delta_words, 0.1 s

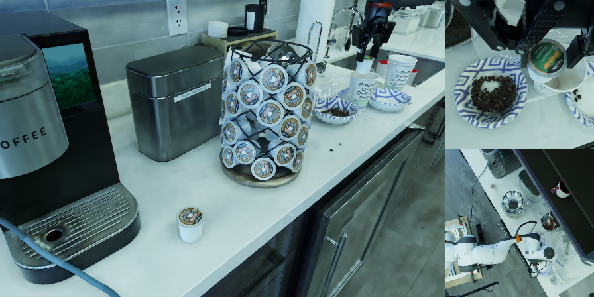R 429 245 891, 3 100 -1, 90 -2 43, 50. Camera 426, 1 54 84, 100 -2 0

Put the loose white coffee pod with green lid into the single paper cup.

R right 11 up 1 away 19 ccw 1 tipleft 2 close 2
